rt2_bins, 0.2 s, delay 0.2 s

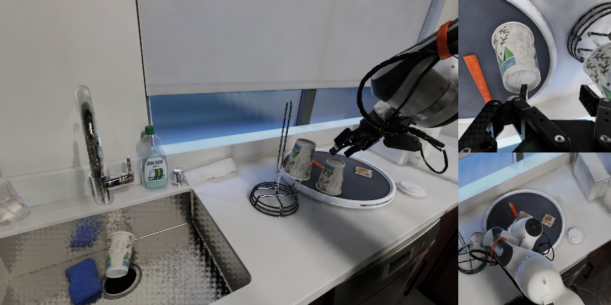R 599 -35 182, 49 20 -85, -1 97 22, 65. Camera 131 559 469, 83 -36 -42, -37 -93 5

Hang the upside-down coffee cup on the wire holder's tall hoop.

0 132 122 122 117 147 108 59
